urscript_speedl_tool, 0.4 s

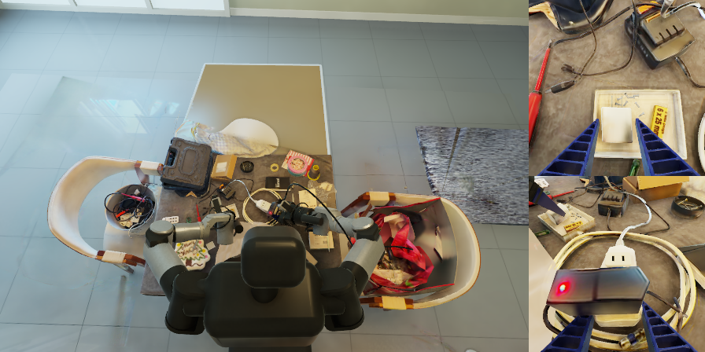R 30 1364 539, -76 51 39, 45 -1 89, 52. L -229 1370 517, -21 81 55, 93 0 36, 45. Camera 1401, -1 88 47, 100 1 0

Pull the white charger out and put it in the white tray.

speedl(in_tool([-0.015, -0.001, 0.014, 0.01, 0.01, 0.01]), a=5) # right
rq_move(99) # right
speedl(in_tool([0.009, -0.001, -0.034, 0.00, 0.00, 0.00]), a=5) # left
rq_move(145) # left
